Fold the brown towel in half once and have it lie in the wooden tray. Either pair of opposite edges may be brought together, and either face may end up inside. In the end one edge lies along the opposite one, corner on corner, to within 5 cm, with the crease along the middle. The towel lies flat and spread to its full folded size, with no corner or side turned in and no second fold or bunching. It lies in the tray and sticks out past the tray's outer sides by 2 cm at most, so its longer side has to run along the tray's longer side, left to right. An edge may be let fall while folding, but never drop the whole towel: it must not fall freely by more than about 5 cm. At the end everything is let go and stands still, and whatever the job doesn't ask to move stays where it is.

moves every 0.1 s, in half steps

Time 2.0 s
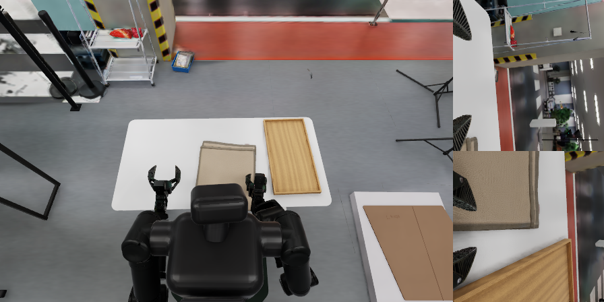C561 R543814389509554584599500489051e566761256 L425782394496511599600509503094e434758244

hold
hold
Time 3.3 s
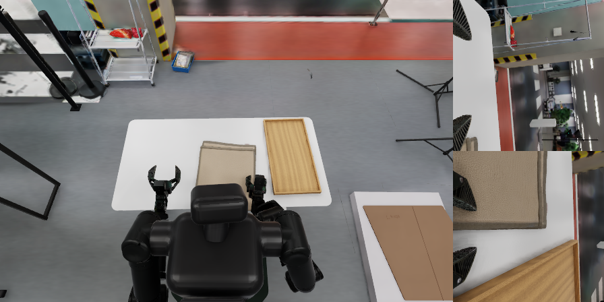C561 R544820390508555583600500490051e571761259 L425782394496511599600509503094e434758244

R500502500500500500460
R500500500500500500460e509498505
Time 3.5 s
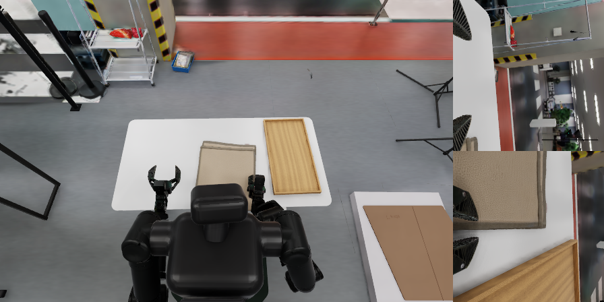C561 R544820390508554583599500490017e572761260 L425782394496511599600509503094e434758244

R500502498500500500477e509498505
R500502500500500498490
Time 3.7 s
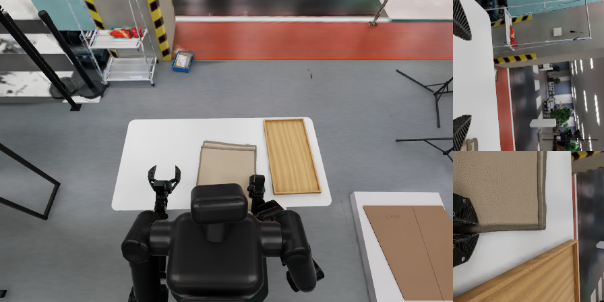C561 R544820390508554584599500490010e572761260 L425782394496511599600509503094e434758244

R500502498498500500491
R500502498498500500492
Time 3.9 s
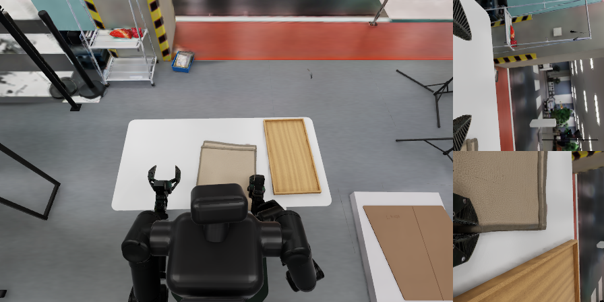C561 R544820390508555583599500490010e572761260 L425782394496511599600509503094e434758244

R500500500500500500492
hold
